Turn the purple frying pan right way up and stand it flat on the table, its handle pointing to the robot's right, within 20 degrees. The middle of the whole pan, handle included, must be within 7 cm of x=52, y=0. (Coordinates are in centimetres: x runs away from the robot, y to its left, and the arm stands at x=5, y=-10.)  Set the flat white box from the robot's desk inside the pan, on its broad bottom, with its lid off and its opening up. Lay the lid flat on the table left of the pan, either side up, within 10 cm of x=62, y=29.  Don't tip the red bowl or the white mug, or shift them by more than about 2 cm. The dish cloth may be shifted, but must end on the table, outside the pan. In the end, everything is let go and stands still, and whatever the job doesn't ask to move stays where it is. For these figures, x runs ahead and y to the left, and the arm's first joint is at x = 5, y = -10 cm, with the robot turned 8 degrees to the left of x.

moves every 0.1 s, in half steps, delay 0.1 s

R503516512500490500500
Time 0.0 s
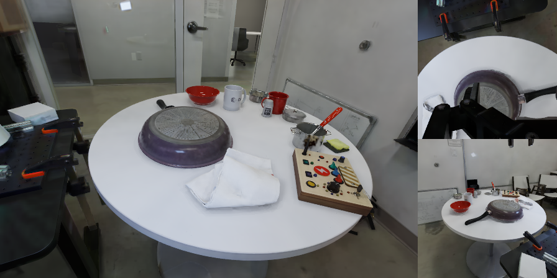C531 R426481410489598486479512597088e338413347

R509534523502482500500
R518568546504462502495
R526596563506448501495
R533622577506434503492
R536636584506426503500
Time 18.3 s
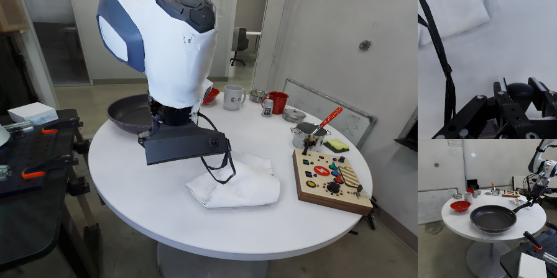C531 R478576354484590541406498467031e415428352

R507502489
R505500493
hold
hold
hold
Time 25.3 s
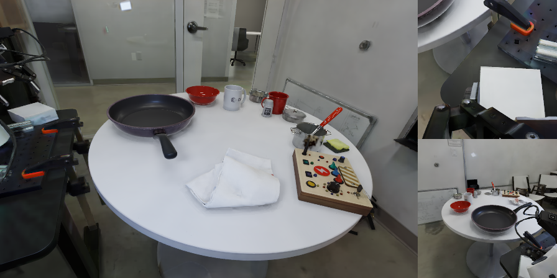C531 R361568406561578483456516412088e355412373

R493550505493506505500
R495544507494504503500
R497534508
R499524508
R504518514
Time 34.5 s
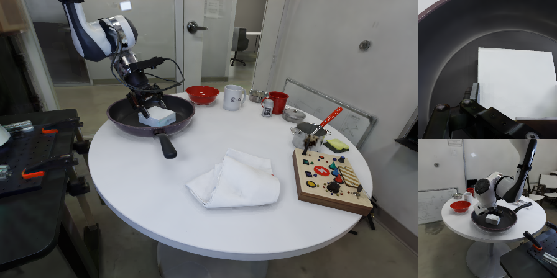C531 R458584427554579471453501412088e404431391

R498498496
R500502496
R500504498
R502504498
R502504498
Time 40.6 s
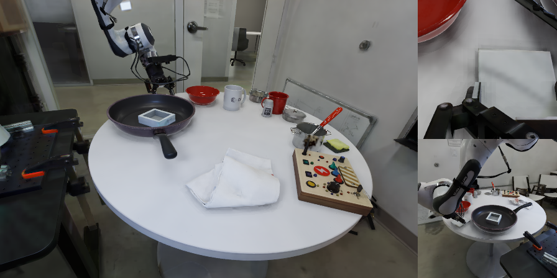C531 R456591484542580457432497427084e405466419

R503506510501500492500
R501506508
R501506506
hold
hold
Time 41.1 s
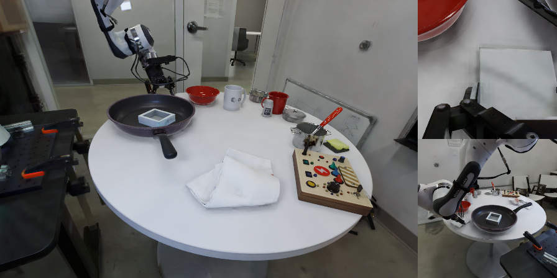C531 R456592485544579458432500427088e405467420

hold
R502496498
R502498498
hold
R502488498
R502476498
R500456498
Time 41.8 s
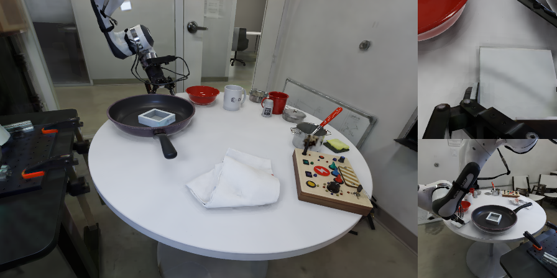C531 R456592486545579458431500427088e404467420

R500436496
R496402496
R491376493
R486368487499498506500
R482370482499498508500
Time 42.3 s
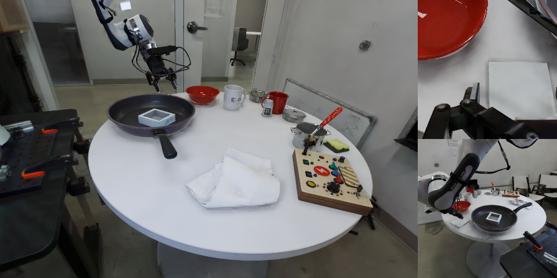C531 R459579488547577458431503427088e403462419

R481396476499498510500
R481420474499498510500
R483454472497498510500
R483478474497498510500
R483494476497500510500
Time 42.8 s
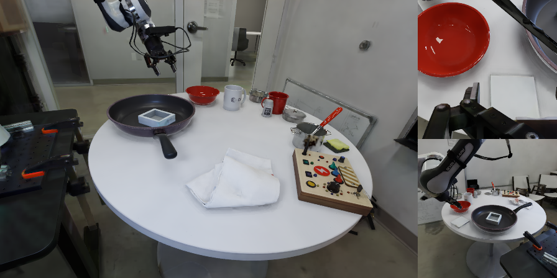C531 R458562488548577458431503427088e401452415

R484498480499500510500
R484498482499500508500
R486496484499500508500
R488494485501498508500
R493494491
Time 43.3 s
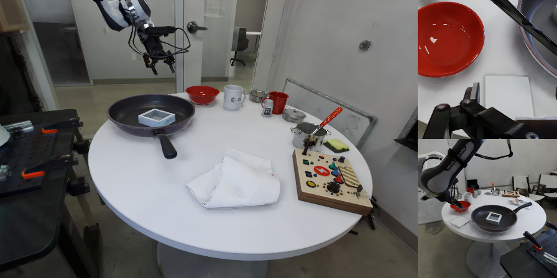C531 R457562486546578457431501427088e401451414

R495494495
hold
R498504504
R501506506
R503506506
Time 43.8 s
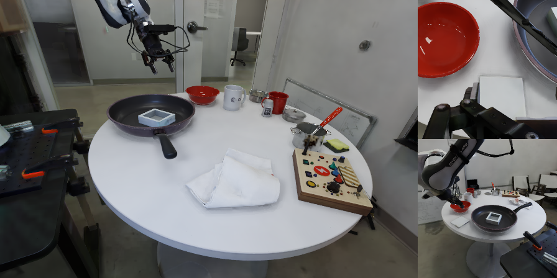C531 R456561485544579458432499427088e401448412

R505504505
R504504504
R504502504
R502502504
R502502504
R502502504
R502502504
R502502504
R502502504
R502502504
R502502504
R502502504
hold
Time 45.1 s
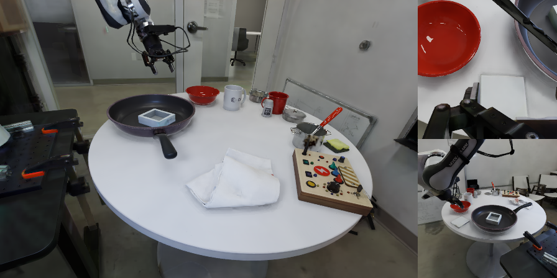C531 R456561485544579458432500427088e401448412

hold
hold
hold
hold
hold
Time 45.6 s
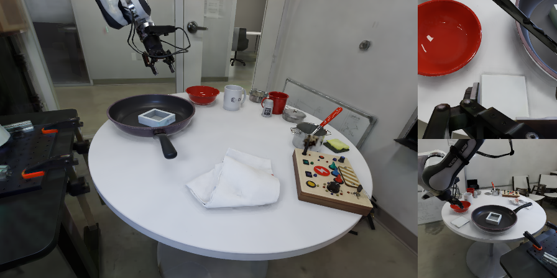C531 R456562486544579458432500427088e402449412

hold
hold
hold
hold
hold
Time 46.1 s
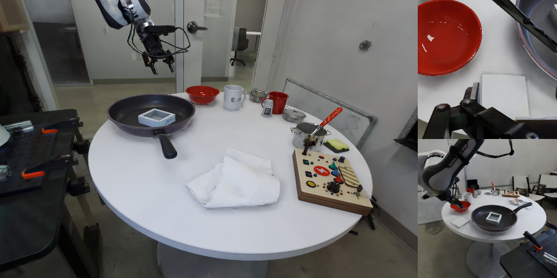C531 R456562486544579458432500427088e401449413

hold
hold
hold
hold
hold
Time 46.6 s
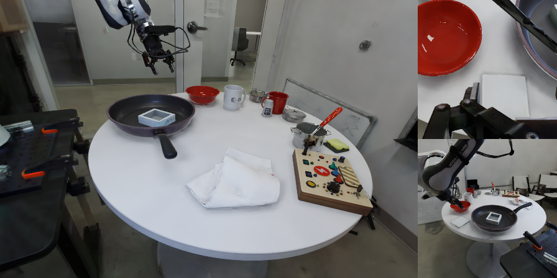C531 R456562486544579458432500427088e401449413

done
